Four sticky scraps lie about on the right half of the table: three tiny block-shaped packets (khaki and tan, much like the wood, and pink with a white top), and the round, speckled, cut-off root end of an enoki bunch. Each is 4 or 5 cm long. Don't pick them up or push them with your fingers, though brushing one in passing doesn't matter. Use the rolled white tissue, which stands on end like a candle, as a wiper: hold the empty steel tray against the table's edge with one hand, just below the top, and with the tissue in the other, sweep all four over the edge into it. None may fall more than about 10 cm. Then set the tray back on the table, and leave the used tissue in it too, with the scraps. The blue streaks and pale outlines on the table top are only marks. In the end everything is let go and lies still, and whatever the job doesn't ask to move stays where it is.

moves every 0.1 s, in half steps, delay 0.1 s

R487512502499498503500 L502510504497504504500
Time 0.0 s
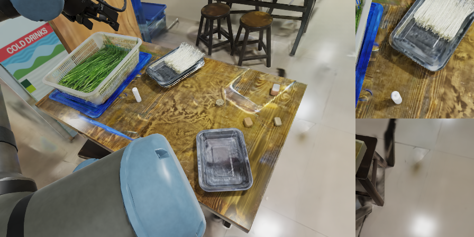C552 R639581331515588546596498471088 L434579400515587547595500469088

R473522504497496508500 L503520505494508510500
R439552508494492519493 L505546515487520522494
R414572512491488527493 L508566521480530532494
R393592514488484530487 L509584527475538539490
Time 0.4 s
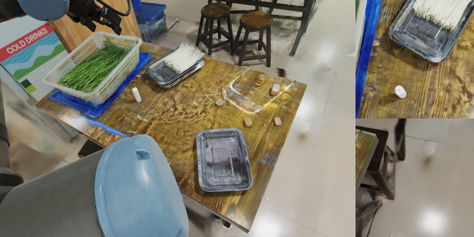C552 R632587332507589544597505475084 L434584402511590541592507461084

R389594515489484532493 L509588527473538540495
R385596515489484532487 L510590529471538541491
R385596515488484535493 L512590528472540543495
R384596514488482533487 L510588529472540543491
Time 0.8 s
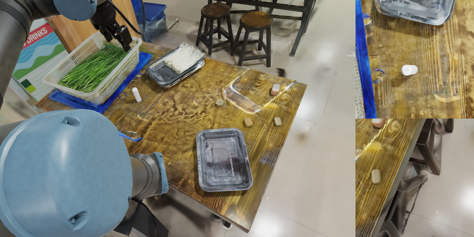C552 R612604335484591537596523484070 L436600406494597524576520438074

R386598514488484533494 L510586529474540542495
R386596514488484533488 L510588529473540540490
R386596514488484535494 L510588529474540542495
R386596513488484535487 L510590529472540543490
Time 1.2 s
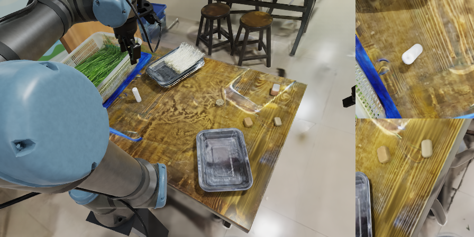C552 R591622337461588528590542491058 L438616412472595512551525417065

R386596513489484532493 L510588529472538543495
R386596513488484533487 L510588529472540543490
R386596514488482533493 L508588530472540543495
R388596514488484533488 L510588529473540540491
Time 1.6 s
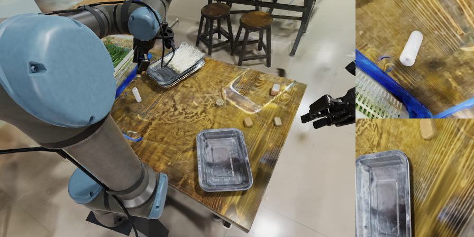C552 R570639340441579516580560496045 L439632417449586506522519404055

R390594513489484532493 L511584530473538540495
R404580510489486528489 L510572524477532534492
R419570507490488525494 L508562521481528530500
R446544505495492516495 L504540513487518520500
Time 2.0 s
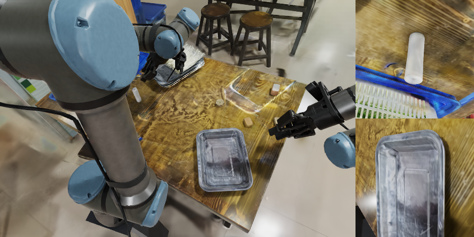C552 R551656342425566505566575499033 L441647422431572507496505400046

R464530505496494511500 L503528510491512513500
R484510504 L503512505496504506500
R493506504 L502504504
hold
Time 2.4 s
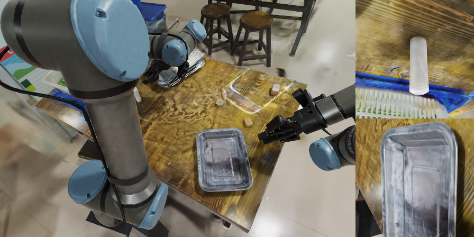C552 R545661343421562501562579499030 L441651423426567508489500401044

hold
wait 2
R493510499 L493508504
R487520496 L487516504
R472550489 L467540505
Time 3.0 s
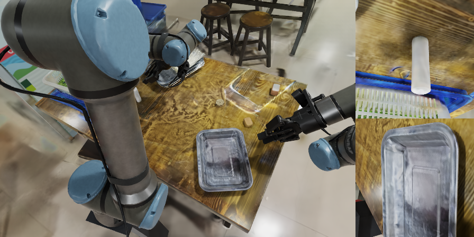C552 R544662343421562501562579499030 L441652424426567509489500401044

R462570483 L454558507
R459580480 L448564508
R462572483 L453558508
R474552488 L467540505
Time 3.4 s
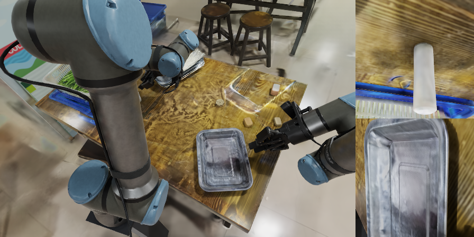C552 R538673341421561501561579500030 L433661426426567509489500401044

R482536491 L477528503
R493514495 L491512500
R496506496 L495508498
R499500498 L499504498
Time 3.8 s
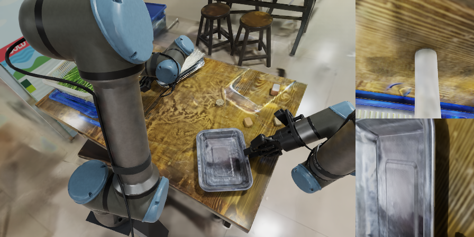C552 R534679339421562501562579499030 L430665426426567509489500401044

hold
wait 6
R496502500 L494504501
R491504500 L487510502
R481510498500500500492 L477520503500500500493
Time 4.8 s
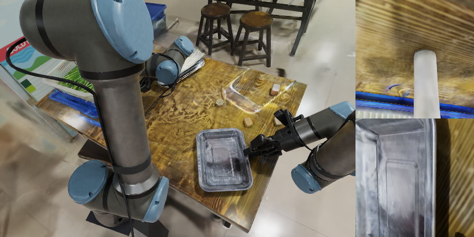C552 R534679339421562501562579499030 L429666426426567508489500401044

R475514499500500500492 L472526503500500500493
R478512500500500500492 L474524502500500500492
R485508501 L483516502
R494504501500500500478 L492508502500500500463
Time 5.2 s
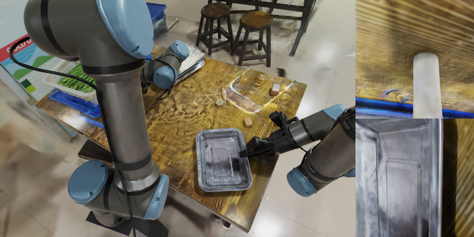C552 R530681339421562501562579499022 L425670427426567508489500401036

R496504500500500500478 L496504502500500500464
R498504501500500500480 L500502500500500500466
R498502501500500500489 L500500500500500500481
R500496500498500501489 L500490500500500500482
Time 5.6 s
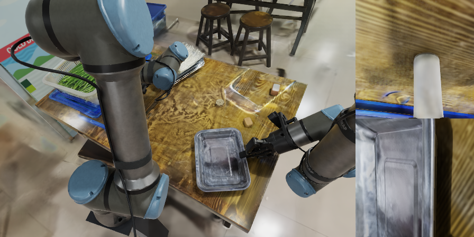C552 R530681339421561501561579500011 L424671427426567508489500401018

R500488500499500503489 L500482500500500500482
R500468500499500507490 L502458499
R501452502501500511490 L506442499501500497490
R511444508500502513490 L527440491507492487490
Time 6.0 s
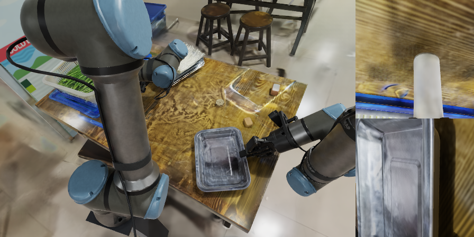C552 R529678339420559500559580499010 L424667426426567508489500401018

R522448513500506513491 L548450480513486478490
R543462528500512509492 L583470465521474462490
R556472537501516506493 L605482454526468453490
R578486548501522502493 L623492447530462445490
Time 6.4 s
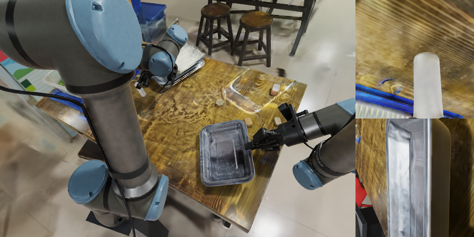C552 R534669342416554504554584497008 L434659422437578507501510400018

R585492554501524502493 L626494444534460443490
R592498559500526500493 L627496441533460441490
R593498561500526500493 L628496443533458441490
R595500560500526500493 L631496444533460441490
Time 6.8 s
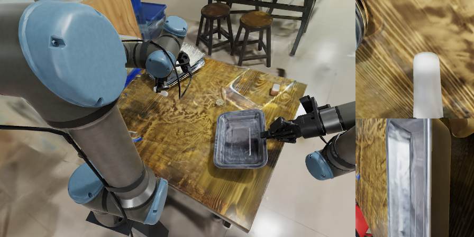C552 R550668352417553517552585489008 L457659411467594512532524408018

R595500560500526500493 L631496444533460441490
R594500558500526500493 L630496442533460441490
R594500558500526500493 L628494443532460439490
R594502558500526500493 L628494443533460441490
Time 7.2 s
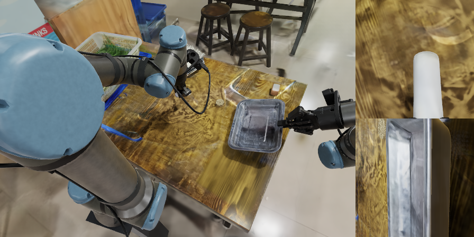C552 R567668362421553531549585480008 L480658401498596528564523426018

R594502558500526500493 L628494443531460442490
R581502549500522500493 L614494447528464448490
R568500542500518500493 L602496453525468452490
R546502529500512500493 L569498468517478467490
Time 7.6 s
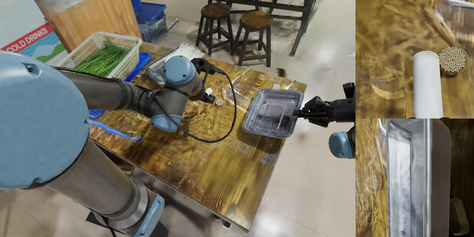C552 R583668372427553543546585473008 L503657391521585549585508448018

R532502520500508500493 L547500478512484479490
R513502509 L520498490504494491490
R506500504 L509500496
hold
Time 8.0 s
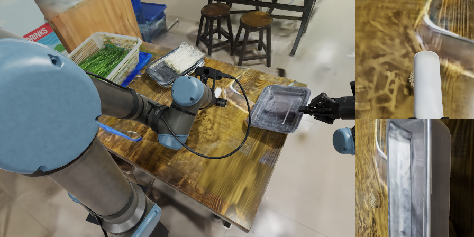C552 R588668375429553546545585471008 L511657388527578557590500457018

hold
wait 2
R495500489502496504493
R487502478503492505493
R467502447504482512493
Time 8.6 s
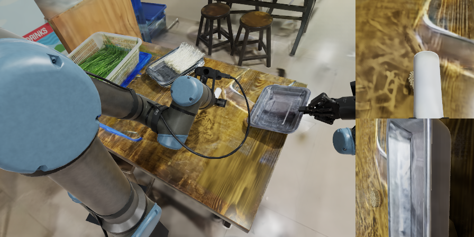C552 R588668374428552545544585472008 L511657388528578557590500456018

R453504423504474513493
R440504403507468519493
R438506399507466519493
R438506399506466521493
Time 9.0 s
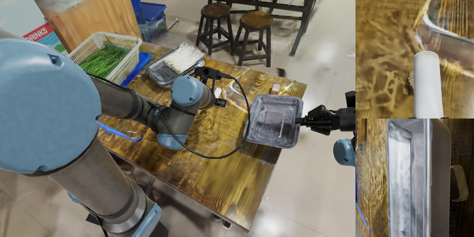C552 R579669361417544534540590482008 L511657388528578557590500456018

R440506403507466519493
R451514420506472517493
R461520435504476513493
R477532462502486508493
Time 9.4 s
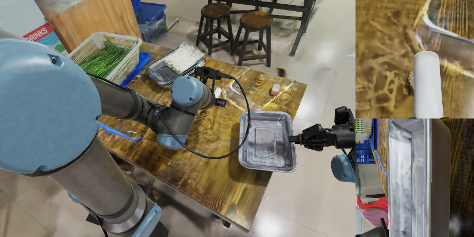C552 R569670344407532518531595493008 L511657388528578557590500456018

R487536478502492504493
R495540494
R496538497
R497530499
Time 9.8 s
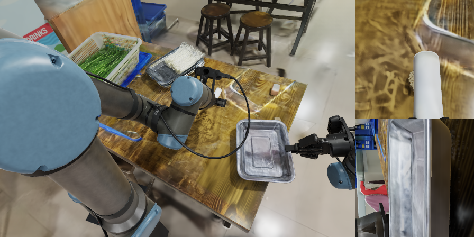C552 R567677340406530514529595496008 L511657388528578557590500456018

R499520498
R500508500500500500520
R498504501500500500520
R498502501498500492520
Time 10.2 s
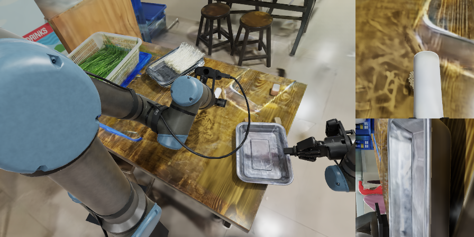C552 R567680340406530514529595496013 L511657388528578557590500456018

R496504502497500486509
R494506501495500469500
R492508502495500458500
R492506502494500461500
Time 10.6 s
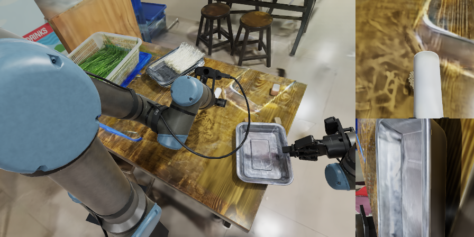C552 R566682340410542513541591494028 L511657388528578557590500456018

R495504503496500473500
R497502499498500487500
hold
hold
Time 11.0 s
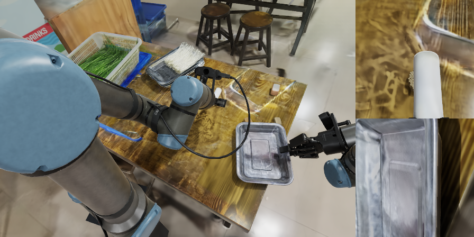C552 R565682341418556512555583492028 L511657388528578557590500456018

hold
hold
R498500501500500500473
R498500501500500500473
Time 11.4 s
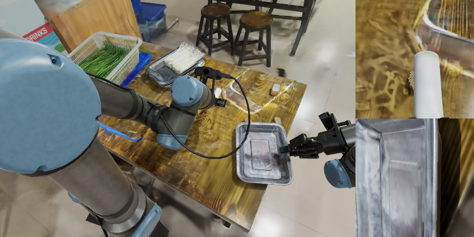C552 R565682341418556512555583492027 L511657388528578557590500456018

R498502501500500500474
R500502500500500500490
R500492500500500500490
R500482500498500501490
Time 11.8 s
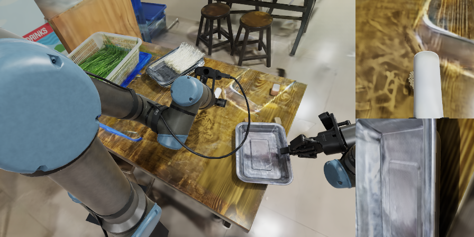C552 R565682341418556512555583492011 L511657388528578557590500456018

R501456502
R504440503499500503490
R516436519502508504490
R528448533502514504490
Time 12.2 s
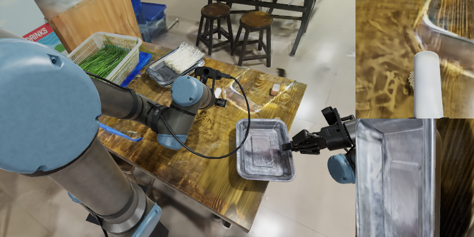C552 R566674341418555512555583491011 L511657388528578557590500456018

R547466563502526504490
R560478580501530502490
R573492593501536502490
R576496594501536502490
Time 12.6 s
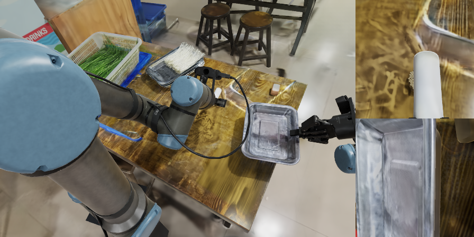C552 R574668352420554526551584483011 L511657388528578557590500456018

R570498586501536502490
R562498579500532500490
R543500555500522500490
R530500538500514500490
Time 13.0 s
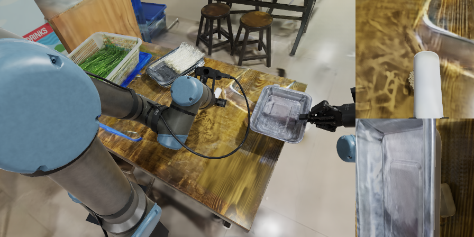C552 R586668367427553542546585473011 L511657388528578557590500456018

R513500513501506502490
R506500508
hold
hold
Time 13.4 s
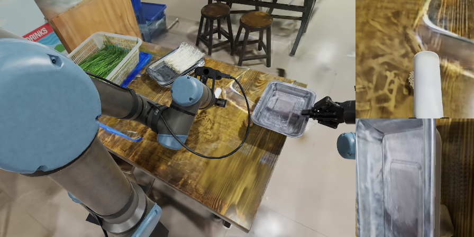C552 R589668370428553546545585472011 L511657388528578557590500456018

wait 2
R515504495 L507502496
R530508487 L516504492
R568518470 L537512484
R593524458 L552516478
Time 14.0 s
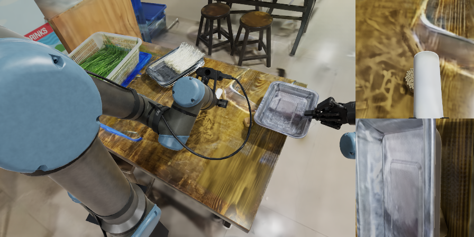C552 R593669369428553546544585472011 L512658387528578557590500456018

R617530448 L572524469500498500490
R621530446499500498490 L582526463
R609534454 L589530460500496500490
R595538461 L589530460
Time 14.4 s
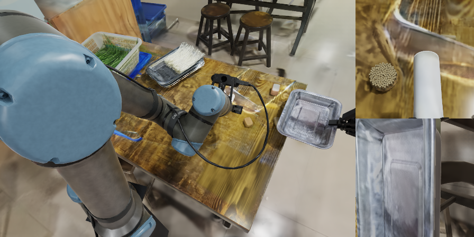C552 R613674360429553545545585471011 L525662381527578557590500457018

R560550477 L589532460
R539558485 L589532458498498501490
R508562498 L583530461
R497560504 L578528463
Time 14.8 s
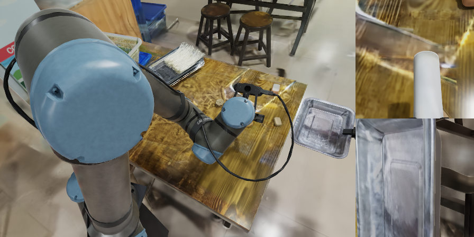C552 R624684356429554545545584471011 L541667374526578557591500459018

R487548506 L563524470
R491534504 L555520475
R493518504 L535514485
R496512502 L524510490
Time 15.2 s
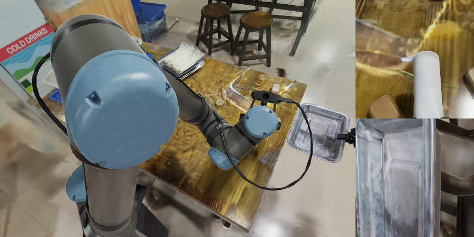C552 R623692357429553546545585471011 L553671369526578557591500459018

R496504502 L509506496
L505502497
hold
hold
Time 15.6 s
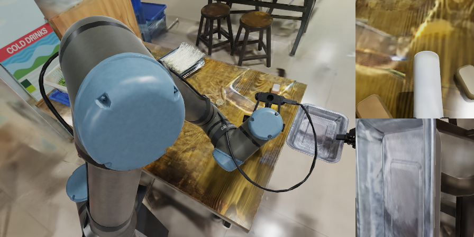C552 R622692357429553546545585471011 L554672368526578557591500459018

L504508500500498500490
L508518503
L516538510500496500490
L521552516500496500490
L529554512
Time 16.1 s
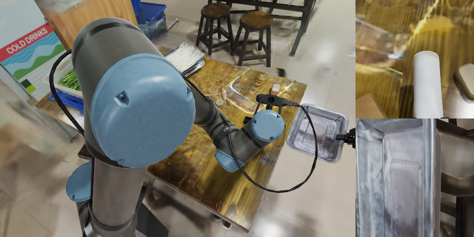C552 R622692357429553546545585471011 L556676369525578557592500461018

L532544506500496500490
L547524492
L558512482
L585504464
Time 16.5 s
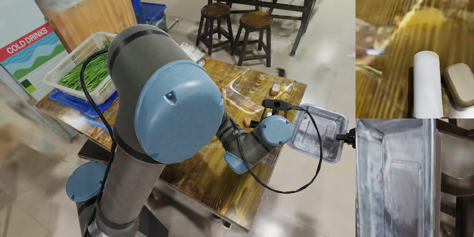C552 R622692357429553546545585471011 L563683370523578558593500463018

L604502457
L611498453
L604494457
L557474476
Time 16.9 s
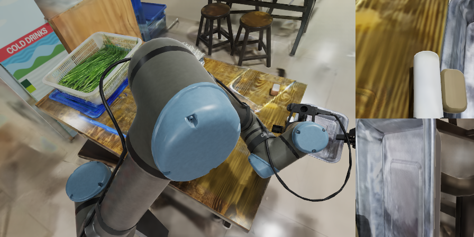C552 R622692357429553546545585471011 L581683362523578558593500463018

L519456493
L475448535501508502490
L463454561500516500490
L450470606500528500490
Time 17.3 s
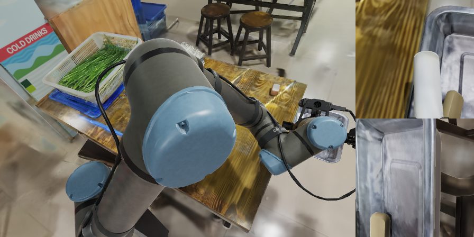C552 R622692357429553546545585471011 L584676363525578557592500460018

L449482626500534500490
L446494648500540500490
L446496648500542500490
L446496650500542500490
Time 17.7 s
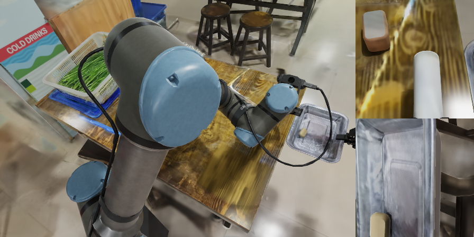C552 R622692357429553546545585471011 L575673387537578550581500441018

L444496651500542500490
L450496637500538500490
L456496623500534500490
L471500584500524500490
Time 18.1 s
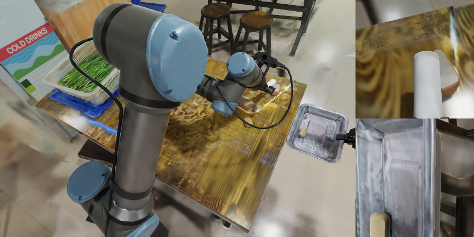C552 R622692357429553546545585471011 L565672413548578539563500422018

L478502558500516500490
L492502524500506500490
L496502511
hold
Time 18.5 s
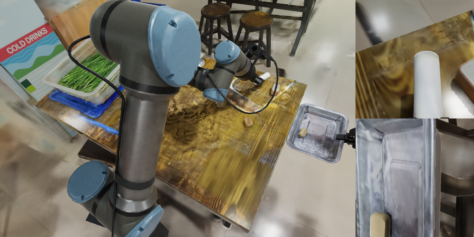C552 R622692357429553546545585471011 L562671423552578535556500417018

hold
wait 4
L503508501
L504516500
L513536500500496500490
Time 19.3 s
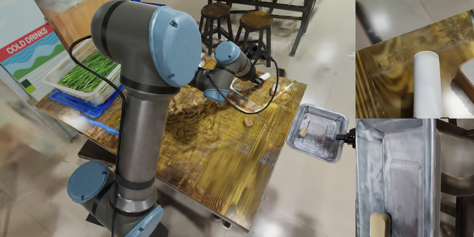C552 R622692357429553546545585471011 L562673423552578534556500417018

L520552499500494500490
L526554494500492500490
L527546487
L531524469
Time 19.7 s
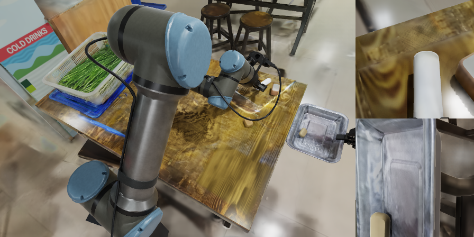C552 R622692357429553546545585471011 L566681422550578536559500419018

L535512458
L551500432
L563500415
L574500398
